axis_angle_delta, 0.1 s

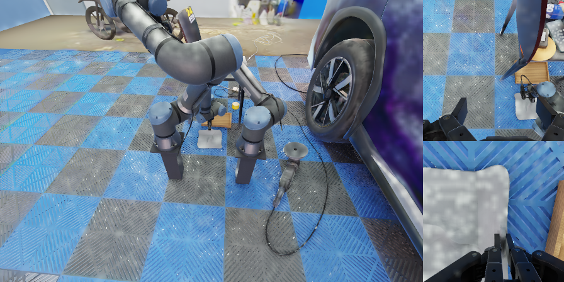R 440 33 40, 0 0 -100, 100 6 0, 9. L 375 286 746, 49 -1 -87, 1 -100 2, 87. Camera -652 -67 1054, 68 5 -73, 8 -100 0

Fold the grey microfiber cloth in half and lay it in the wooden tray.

right position: 0.6 -0.2 1.3; rotation: 0.08 -0.99 -0.09 1.1; gripper: 0.0
